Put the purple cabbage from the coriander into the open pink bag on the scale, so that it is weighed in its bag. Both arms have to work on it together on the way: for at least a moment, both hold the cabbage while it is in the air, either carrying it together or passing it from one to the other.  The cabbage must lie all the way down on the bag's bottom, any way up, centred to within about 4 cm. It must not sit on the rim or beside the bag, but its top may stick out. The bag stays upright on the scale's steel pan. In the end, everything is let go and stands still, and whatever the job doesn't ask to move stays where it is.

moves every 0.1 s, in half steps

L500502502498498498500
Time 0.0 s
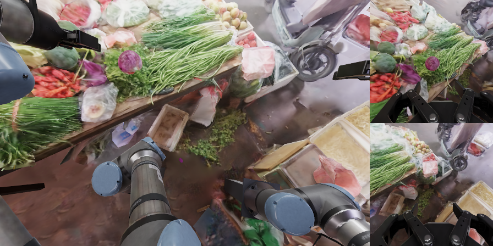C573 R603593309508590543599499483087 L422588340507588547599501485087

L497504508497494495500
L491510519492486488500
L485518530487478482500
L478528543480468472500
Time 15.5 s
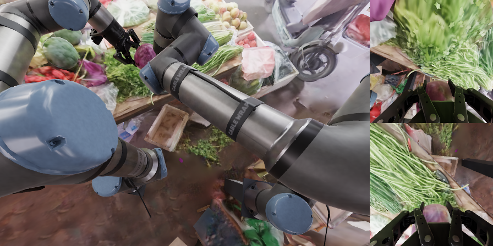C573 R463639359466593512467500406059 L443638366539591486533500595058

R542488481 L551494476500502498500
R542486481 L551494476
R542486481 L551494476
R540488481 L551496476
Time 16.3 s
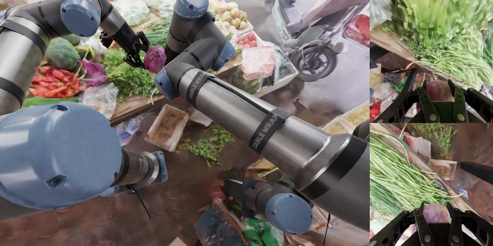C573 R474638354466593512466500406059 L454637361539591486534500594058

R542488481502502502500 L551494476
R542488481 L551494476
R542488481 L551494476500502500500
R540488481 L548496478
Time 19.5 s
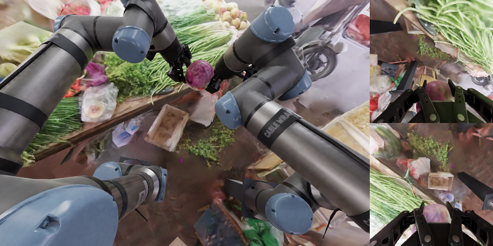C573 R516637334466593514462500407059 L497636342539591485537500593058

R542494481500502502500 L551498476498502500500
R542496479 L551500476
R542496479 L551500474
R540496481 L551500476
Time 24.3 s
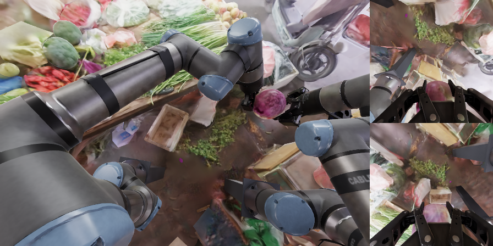C573 R580644305467593515457500410059 L561644314538591482543500590058

R540504479 L549504474
R540504479 L549504474
R540504479502502502500 L549504474498504500500
R538504480 L547504476
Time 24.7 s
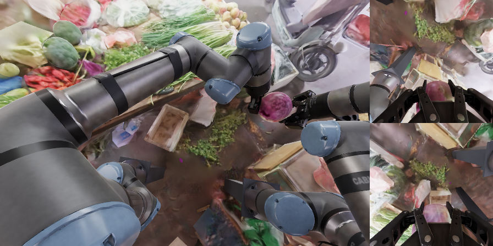C573 R585645302467593516457500410059 L566645311538591482543500590058

R538504478 L547504474
R536504478 L547504474
R538504478 L547506474
R538504478 L548506472
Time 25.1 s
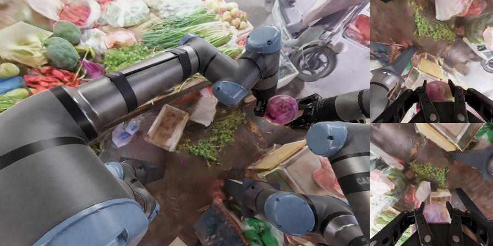C573 R590646299467593516456500410059 L571645309537591481544501590058

R539504476 L548506472
R539504476 L548506472
R539504476502502502500 L548504472
R536504478 L545504473
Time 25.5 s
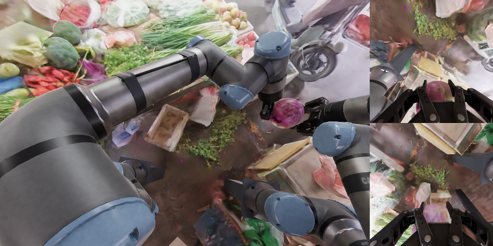C573 R595647296467593516456500410059 L577647306537591481544501590058

R536504478 L545504473500502498500
R536504478 L545504473
R537506476 L546504471
R537506476 L546504471
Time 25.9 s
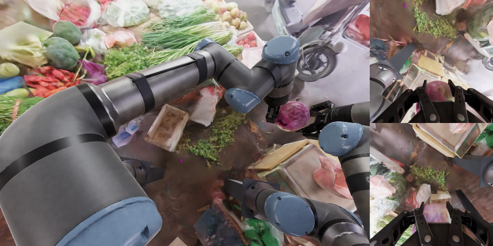C573 R600648293467593517455500411059 L581648303537591481544500590058

R537506476 L546504471500504498500
R537506474500502500500 L546504471
R537506474 L548504472
R537504476 L546504471
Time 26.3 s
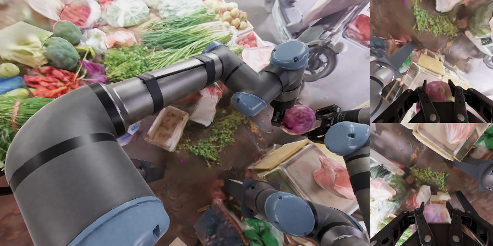C573 R605649290467593517455500411059 L586649300537591481545500589058

R537504476 L546504471
R537504476 L546504471
R537504476 L546502469
R537504474 L546504469
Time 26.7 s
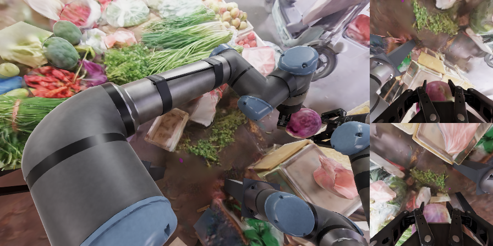C573 R609650287467593516454500411059 L591650297537591481545500589058

R537504474 L546502469
R537504474502502502500 L546502469500502500500
R537504474 L546502469
R535504476 L544502471
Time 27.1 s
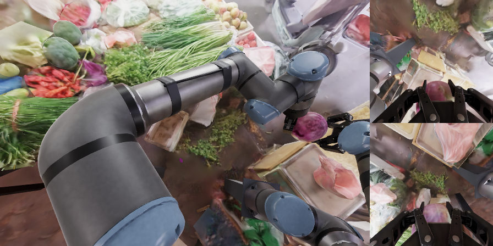C573 R614651284467593517454500411059 L596651294537591481546500589058

R535504474 L542504469
R535504474 L542504469500504498500
R535504474 L542504467
R535502474 L542504467
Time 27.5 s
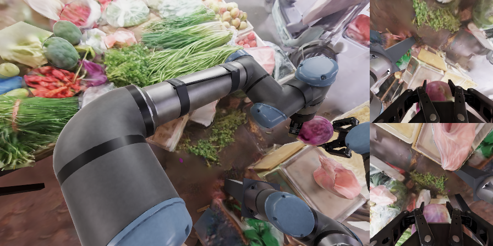C573 R619652280467593517453499412059 L601652290537591480547500589058

R535504472502502500500 L542504467
R535504472 L544502467
R535504472 L544502467
R535504474 L542502467
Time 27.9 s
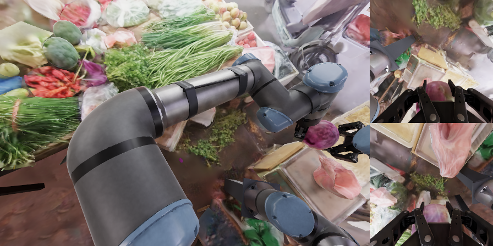C573 R623653277467593517453500412059 L605653287537591480547500588058

R535504472 L542502467
R533504471 L542502467
R534504469 L543502465
R534502469500502500500 L543502465
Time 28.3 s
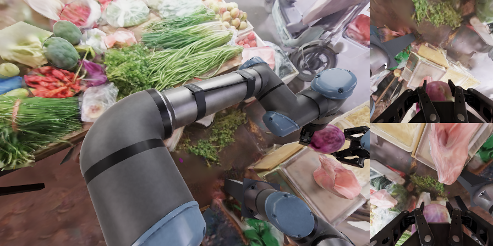C573 R628653273467593517453500412059 L610654283537591480547500588058

R534504469 L543502465500504498500
R534504469 L543502465
R534504469 L543502465
R533504471 L541502464
